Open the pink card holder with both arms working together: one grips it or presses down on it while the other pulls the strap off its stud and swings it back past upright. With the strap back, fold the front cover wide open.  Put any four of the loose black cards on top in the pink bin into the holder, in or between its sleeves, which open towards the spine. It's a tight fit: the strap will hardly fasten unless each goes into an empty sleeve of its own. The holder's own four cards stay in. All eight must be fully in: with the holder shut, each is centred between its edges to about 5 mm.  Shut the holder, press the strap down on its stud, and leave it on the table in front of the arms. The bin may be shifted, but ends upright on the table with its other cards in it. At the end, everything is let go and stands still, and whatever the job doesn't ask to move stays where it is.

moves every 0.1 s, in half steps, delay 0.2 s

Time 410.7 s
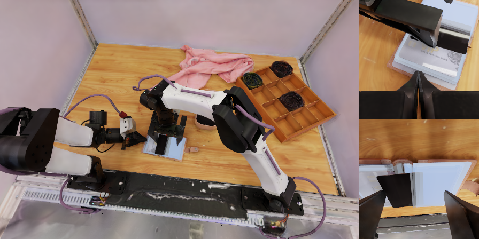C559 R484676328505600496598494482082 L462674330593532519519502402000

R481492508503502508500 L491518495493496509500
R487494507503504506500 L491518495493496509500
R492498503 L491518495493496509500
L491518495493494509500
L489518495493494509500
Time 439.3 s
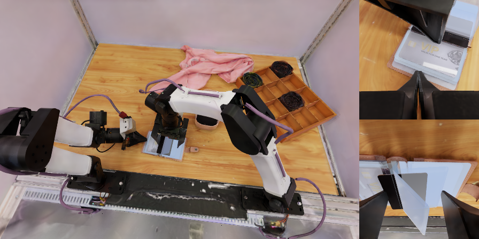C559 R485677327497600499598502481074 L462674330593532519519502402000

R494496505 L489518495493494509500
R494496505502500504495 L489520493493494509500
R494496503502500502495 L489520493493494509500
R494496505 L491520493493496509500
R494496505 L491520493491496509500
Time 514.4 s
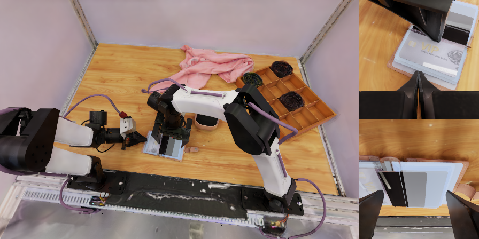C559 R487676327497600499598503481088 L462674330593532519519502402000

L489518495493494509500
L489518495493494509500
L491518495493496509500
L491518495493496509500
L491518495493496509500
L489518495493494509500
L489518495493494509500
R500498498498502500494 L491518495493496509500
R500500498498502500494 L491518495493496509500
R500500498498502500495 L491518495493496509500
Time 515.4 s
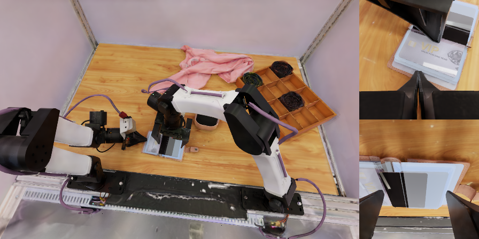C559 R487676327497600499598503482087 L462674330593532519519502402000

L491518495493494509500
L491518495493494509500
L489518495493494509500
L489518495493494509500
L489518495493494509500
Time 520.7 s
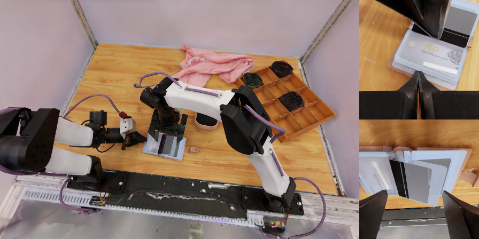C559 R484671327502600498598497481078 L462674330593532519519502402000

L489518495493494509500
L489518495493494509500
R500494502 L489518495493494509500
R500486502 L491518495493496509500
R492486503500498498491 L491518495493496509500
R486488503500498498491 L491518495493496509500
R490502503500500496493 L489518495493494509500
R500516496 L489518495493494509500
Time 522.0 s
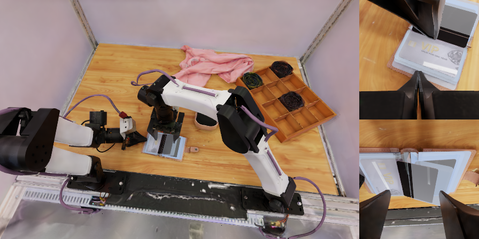C559 R483670329503600498598497481069 L462674330593532519519502402000

R503532492 L491518495493496509500
R501528494 L491518495493496509500
R500522496 L491518495493496509500
R500518496 L491518495493496509500
R501516494 L489518495493494509500
R501516494 L489518495493494509500
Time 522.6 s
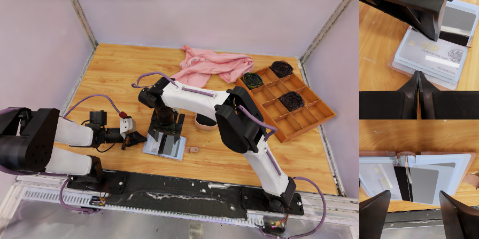C559 R483672328504600497598496481069 L462674330593532519519502402000

R501516494 L491518495493496509500
R501512494 L491518495493496509500
R500506498 L491518495493496509500
L489518495493494509500
L489518495493494509500
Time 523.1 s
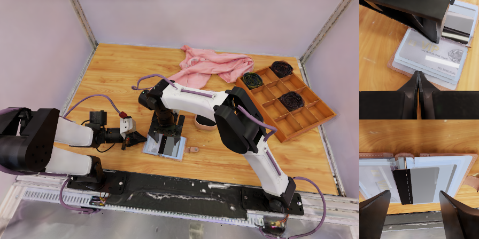C559 R483674327505600497598495481069 L462674330593532519519502402000

L491518495493496509500
L491518495493496509500
L491518495493496509500
R500494500500500500510 L489518495493494509500
R500488500500500500510 L489518495493494509500
R504490500500500504510 L491518495493496509500
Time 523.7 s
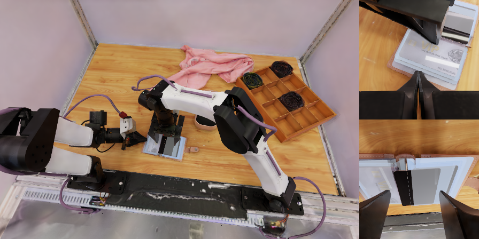C559 R483674328504600498598495481070 L462674330593532519519502402000

R506490499501500508500 L491518495493496509500
R510490499501500512500 L491518495493496509500
R510482501503500516500 L491518495493494509500
R506482501503498514500 L489518495493494509500
R496482504501498512500 L489518495493494509500
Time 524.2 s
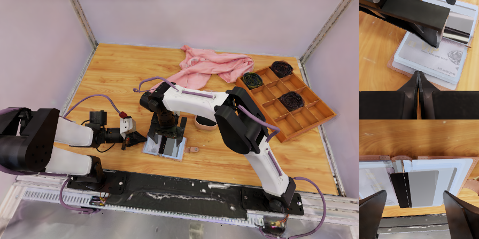C559 R485676326503600498598496481080 L462674330593532519519502402000

R491478507501498512500 L489518495493494509500
R495478507501498510500 L491518495493496509500
R493478507501498510500 L491518495493496509500
R495478507501498510500 L491518495493496509500
R495478507501498508500 L491518495493496509500
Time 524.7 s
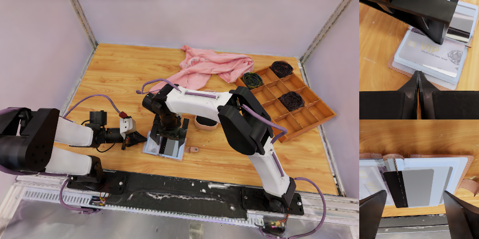C559 R486676326502600498598497480080 L462674330593532519519502402000

R496480504501498508500 L489518495493494509500
R496482500 L489518495493494509500
R496490498 L491518495493496509500
L491518495493496509500
R500504498 L491518495493496509500
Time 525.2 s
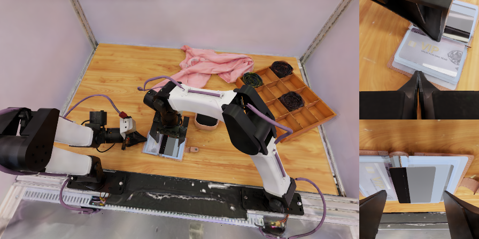C559 R485673327498600499598502481080 L462674330593532519519502402000

R502506498 L489518495493494509500
R502504498 L489518495493494509500
R502504498 L491518495493496509500
R502506498 L491518495493496509500
R502506498 L491518495493496509500
R502504498 L491518495493496509500
R502504500 L489518495493494509500
R502504500 L489518495493494509500
R502504500 L491518495493496509500
R502504498 L491518495493496509500
R502504498 L491518495493496509500
R502504498 L491518495493494509500
R502504498 L489518495493494509500
R502508498 L489518495493494509500
R502512498 L489518495493494509500
R502514500500500496500 L491518495493496509500
R502516500 L491518495493496509500
R500518502 L491518495493496509500
R500520502 L489518495493494509500
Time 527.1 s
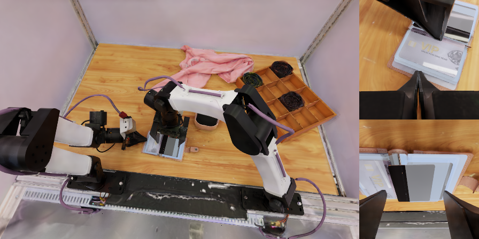C559 R485673327498600499598501481080 L462674330593532519519502402000

R500520504 L489518495493494509500
R500518504 L491518495493496509500
R500514504 L491518495493496509500
R500512502 L491518495493496509500
R500512502 L489518495493494509500
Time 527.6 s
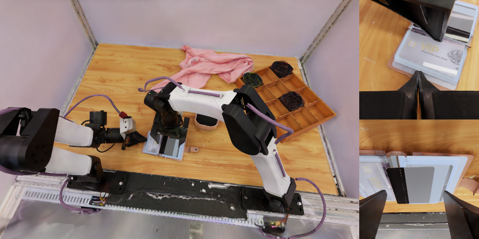C559 R485674326499600498598501481080 L462674330593532519519502402000

R498510502 L489518495493494509500
R498510504 L491518495493496509500
R500508504 L491518495493496509500
R500504504 L491518495493496509500
L491518495493496509500
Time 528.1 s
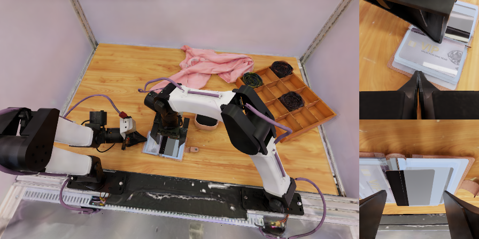C559 R485676326499600498598500481080 L462674330593532519519502402000

L489518495493494509500
L489518495493494509500
L491518495493496509500
L491518495493496509500
L491518495493496509500
L489518495493494509500
R500498502500500500492 L489518495493494509500
R500498502500500500492 L491518495493496509500
R498498502500500500494 L491518495493496509500
L491518495493496509500
L491518495493494509500
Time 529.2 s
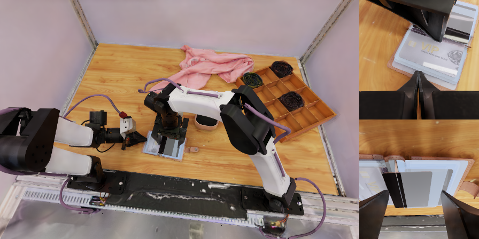C559 R486676326500600498598500481073 L462674330593532519519502402000

L489518495493494509500
R498498502500500500494 L489518495493494509500
R496498500500500500494 L489518495493494509500
L491518495493496509500
L491518495493496509500
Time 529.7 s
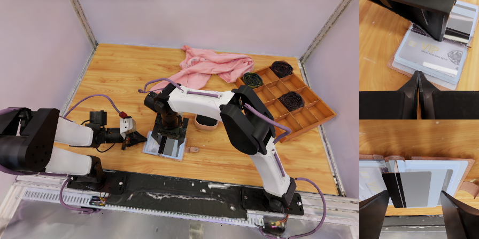C559 R486676327500600498598500481068 L462674330593532519519502402000

L491518495493496509500
L491518495493496509500
R500498500500500500495 L489518495493494509500
R500498500500500500495 L489518495493494509500
L491518495493496509500
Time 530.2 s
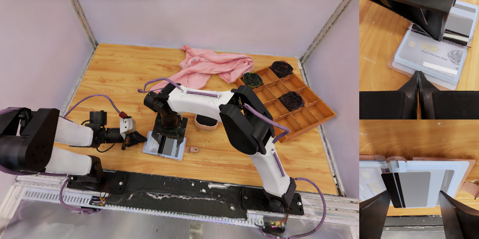C559 R485676327500600498598500481067 L462674330593532519519502402000

L491518495493496509500
L491518495493496509500
L489518495493494509500
R500500500500500502494 L489518495493494509500
R500500500500500502494 L491518495493496509500
R500500500500500500495 L491518495493496509500
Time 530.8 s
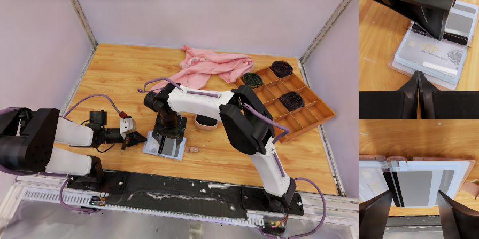C559 R485676327500600498598500481063 L462674330593532519519502402000

L491518495493496509500
L491518495493496509500
L489518495493494509500
R500500500500500502494 L489518495493494509500
R500500500500500502494 L491518495493496509500
R498500500500500502495 L491518495493496509500
L491518495493496509500
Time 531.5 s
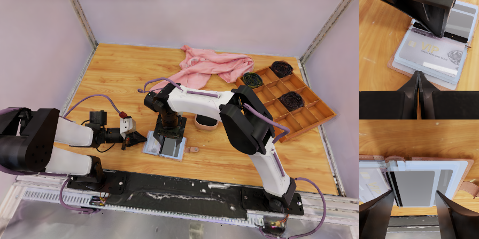C559 R486676327501600498598499481056 L462674330593532519519503402000

R496500500 L491518495493496509500
L489518495493494509500
L489518495493494509500
L491518495493496509500
L491518495493496509500
L491518495493496509500
L489518495493494509500
L489518495493494509500
L491518495493496509500
L491518495493496509500
R498498502502500502507 L491518495493496509500
R498496502502500502507 L489518495493494509500
R498488502502500502519 L489518495493494509500
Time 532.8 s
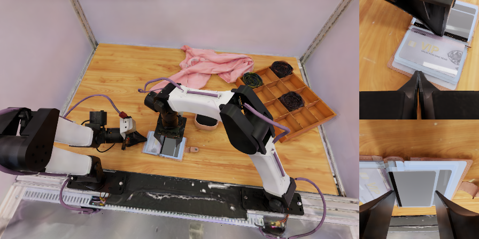C559 R486676327500600498598499481056 L462674330593532519519503402000

R502482500500500500514 L491518495493496509500
R508482499500500500517 L491518495493496509500
R516484497500500498508 L491518495493496509500
R520484494500500500512 L489518495493494509500
R523486490500500500507 L489518495493494509500
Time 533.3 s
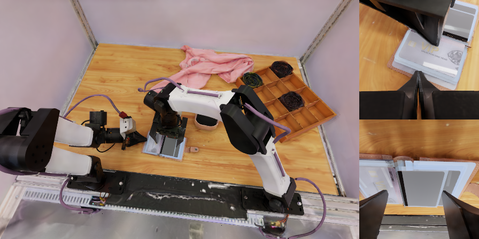C559 R483676328495600499598504481081 L462674330593532519519503402000

R523486490500500498505 L491518495493496509500
R521488492 L491518495493496509500
R518488494 L491518495493496509500
R520488494 L489518495493494509500
R520488494 L489518495493494509500
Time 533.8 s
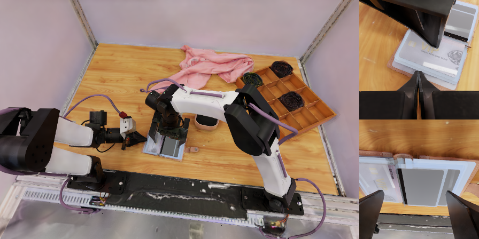C559 R484675327493600500598507481087 L462674330593532519519503402000

R518488494 L491518495493496509500
R516488495 L491518495493496509500
R512490495 L491518495493496509500
R508492495 L491518495493494509500
R506496497 L489518495493494509500
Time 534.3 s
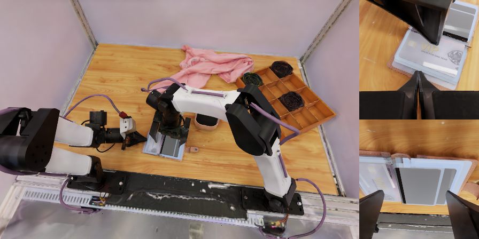C559 R485674327494600500598506481087 L462674330593532519519503402000

L489518495493494509500
L489518495493494509500
L491518495493496509500
R496500502 L491518495493496509500
R496500502 L491518495493496509500
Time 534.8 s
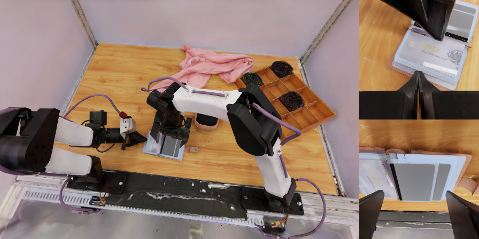C559 R486674326495600499598505481087 L462674330593532519519503402000

R496500502 L489518495493494509500
R496500502 L489518495493494509500
R496500502 L491518495493496509500
R496500502 L491518495493496509500
R496500502 L491518495493496509500
R496500502 L489518495493494509500
R496500502 L489518495493494509500
R496500502 L491518495493496509500
L491518495493496509500
R498502502 L491518495493496509500
R500506500 L491518495493496509500
R500510500 L489518495493494509500
R502512500 L489518495493494509500
R504516500 L491518495493496509500
R504518498498500498500 L491518495493496509500
R504518498 L491518495493496509500
R506518495 L489518495493494509500
R506518495 L489518495493494509500
R506518495 L491518495493496509500
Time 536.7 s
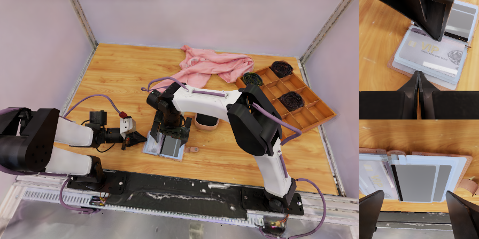C559 R486674327495600500598505481087 L462674330593532519519503402000

R506518495 L491518495493496509500
R506518497 L491518495493496509500
R506518495 L491518495493496509500
R508518495 L489518495493494509500
R508516495 L489518495493494509500
R506512495 L491518495493496509500
R502504498 L491518495493496509500
R502502500 L491518495493496509500
L489518495493494509500
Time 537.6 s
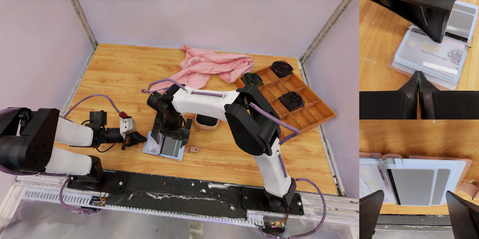C559 R486676326496600499598504481087 L462674330593532519519503402000

L489518495493494509500
R504502500 L491518495493496509500
R504502500500500498500 L491518495493496509500
R506504499 L491518495493496509500
R506504499 L489518495493494509500
R506504499 L489518495493494509500
R506504499 L491518495493496509500
R506504499 L491518495493496509500
R506504497 L491518495493496509500
R506504499 L489518495493494509500
R506504499 L489518495493494509500
R504502500 L491518495493496509500
R504500500 L491518495493496509500
R504496500 L491518495493496509500
R504496500 L489518495493494509500
R506496499 L489518495493494509500
R504496500 L491518495493496509500
R504496500 L491518495493496509500
R504496500 L491518495493496509500
R506496499 L491518495493496509500
R504496500 L489518495493494509500
R504496500 L489518495493494509500
R504492500 L491518495493496509500
R506488499 L491518495493496509500
R504488500 L491518495493496509500
R504488500 L489518495493494509500
R502488502 L489518495493494509500
R502490502 L491518495493496509500
R502488502 L491518495493496509500
R502490502 L491518495493496509500
R502490502 L491518495493496509500
R502490502 L489518495493494509500
R502490502 L489518495493494509500
R502488502 L491518495493496509500
R502488502 L491518495493496509500
R502490502 L491518495493496509500
R502490502 L489518495493494509500
R502488502 L489518495493494509500
R502488502 L491518495493496509500
R502486502 L491518495493496509500
R502486500 L491518495493496509500
R504484500 L489518495493494509500
R504484502 L489518495493494509500
R504484502 L491518495493496509500
R504484500 L491518493493496509500
R504484502 L491518495493496509500
R504484502 L491518495493494509500
R504484502 L491518495493496509500
R504484502 L489518495493494509500
R504484502 L489518495493494509500
R504484502 L489518495493494509500
R504476502 L491518495493496509500
R504468502 L491518495493496509500
R504470502 L491518495493496509500
R504472502 L489518495493494509500
R504474502 L489518495493494509500
R504476502 L491518495493496509500
R504476502 L491518495493496509500
R504476502 L491518495493496509500
R504476502 L491518495493496509500
R504476502 L489518495493494509500
R504478502 L489518495493494509500
R498478502 L491518495493496509500
R490478505 L491518495493496509500
R486480505505498506500 L491518495493496509500
R486484505505498506500 L489518495493494509500
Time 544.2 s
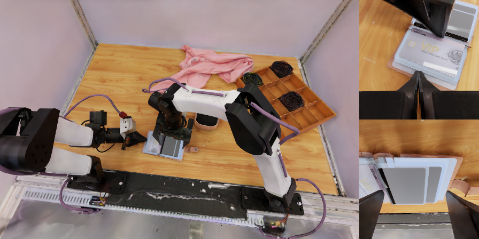C559 R488675326499600497598501481087 L462674330593532519519503402000

R490488503 L489518495493494509500
R494494503 L491518495493496509500
L491518495493496509500
L491518495493496509500
R498504500 L491518495493494509500
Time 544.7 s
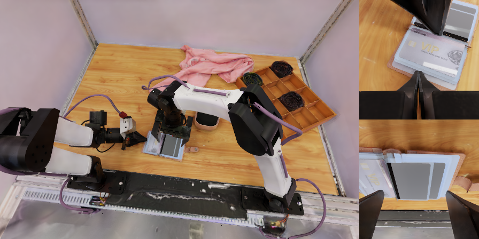C559 R487672327497600499598503481087 L462674330593532519519503402000

R498504500 L489518495493494509500
R498504500 L489518495493494509500
L489518495493494509500
L491518495493496509500
R502504500 L491518495493496509500
R502504500 L491518495493496509500
R502504498 L489518495493494509500
R502504498 L489518495493494509500
R502504498 L491518495493496509500
R502504498 L491518495493496509500
R502504498 L491518495493496509500
R502508498 L489518495493494509500
R502512500 L489518495493494509500
R502516498 L491518495493496509500
R502522498 L491518495493496509500
R502526498 L491518495493496509500
R504530498 L489518495493494509500
R504526498 L489518495493494509500
R506524495 L491518495493496509500
R506522495 L491518495493496509500
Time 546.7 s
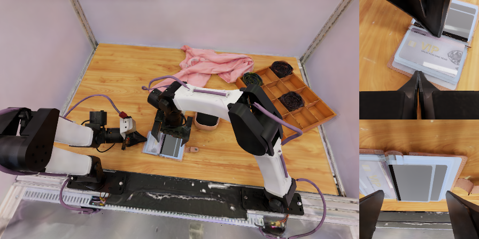C559 R487673327495600500598505482087 L462674330593532519519503402000

R507522493 L491518495493496509500
R505522493 L491518495493494509500
R505522493 L489518495493494509500
R506520495 L489518495493494509500
R504516498 L489518495493494509500
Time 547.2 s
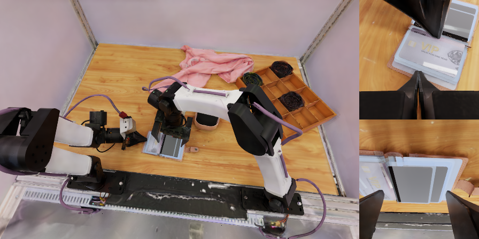C559 R487674327496600500598504482087 L462674330593532519519503402000

R504514498 L491518495493496509500
R502508498 L491518495493496509500
L491518495493496509500
L489518495493494509500
L489518495493494509500
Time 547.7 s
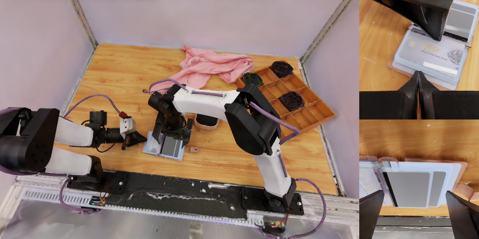C559 R488676327497600499598503481087 L462674330593532519519503402000

R500498500500502500491 L491518493493496509500
R500498500500500500491 L491518495493496509500
R500498500500502500493 L491518495493496509500
L491518495493496509500
L489518495493494509500
L489518495493494509500
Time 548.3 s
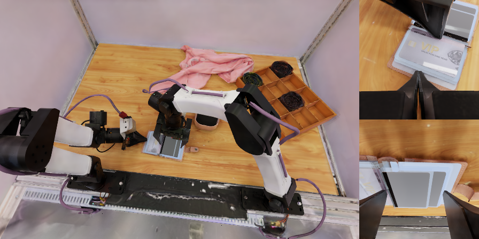C559 R488676327497600499598503481080 L462674330593532519519503402000

R498498500500500502493 L491518495493496509500
R494498501500500504493 L491518495493496509500
R490498501500500504489 L491518495493496509500
R486496503501500508493 L489518495493494509500
R484496503501500508492 L489518495493494509500
R484496503501500508500 L491518495493496509500
R482496502501500510494 L491518495493496509500
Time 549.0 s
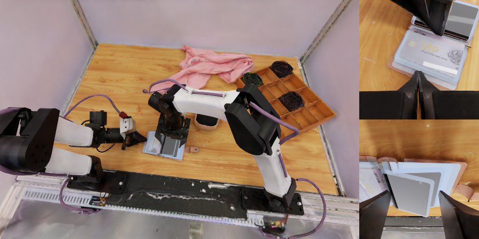C559 R488676327497600499598503481067 L462674330593532519519503402000

R482496504501500510500 L491518495493496509500
R482496504501500510500 L491518495493496509500
R482496504501500510500 L491518495493496509500
R482496504501500510500 L489518495493494509500
R482496504503500510500 L489518495493494509500
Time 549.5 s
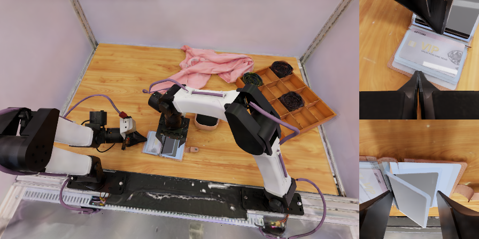C559 R488677327497600499598503481062 L462674330593532519519503402000

R482496504503500510500 L491518495493496509500
R482496504503500510500 L491518495493496509500
R484496505503500508500 L491518495493496509500
R484496505503500508500 L489518495493494509500
R488492503499500492495 L489518495493494509500
R492490501496500474495 L491518495493496509500
R490486501493500465500 L491518495493496509500
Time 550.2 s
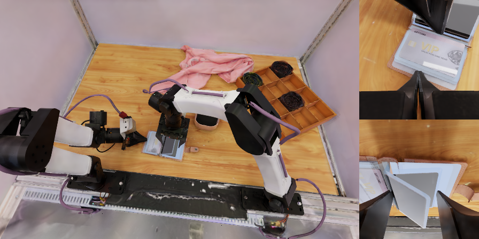C559 R488677327497600499598503481061 L462674330593532519519503402000

R490482499494500458500 L491518495493496509500
R488476499500500476506 L491518495493496509500
R486468501503502494507 L489518495493494509500
R480464502507502509515 L489518495493494509500
R474460504507504515510 L491518495493496509500
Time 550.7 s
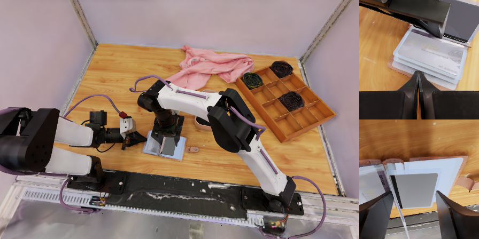C559 R486676327514599494597485483064 L462674330593532519519503402000

R459446508509504531518 L491518493493496509500
R439432512512504545513 L491518495493496509500
R431430514513504551509 L489518495493494509500
R443434513512504543500 L491518495493496509500
R459448508507502533500 L491518495493496509500
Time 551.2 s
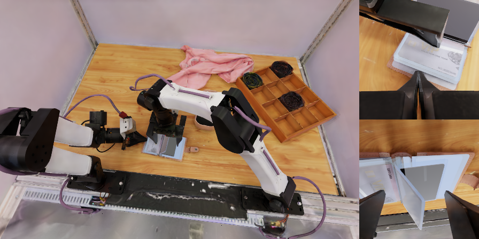C559 R481672328502600498598498483085 L462674330593532519519503402000

R470460503504502526500 L491518495493496509500
R478466500502502520500 L489518495493494509500
R486466499503502514500 L489518495493494509500
R490464499503502510500 L491518495493496509500
R494464499503502508500 L491518493493496509500
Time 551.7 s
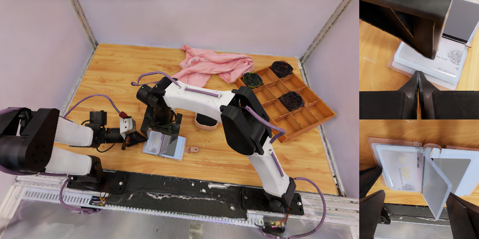C559 R476669329489599500598511483085 L462674330593532519519503402000

R498466498501502506500 L491518495493496509500
R500466498501504506500 L491518495493494509500
R500468498501502506500 L489518495493494509500
R502478496 L489518495493494509500
R504494496 L489518495493494509500
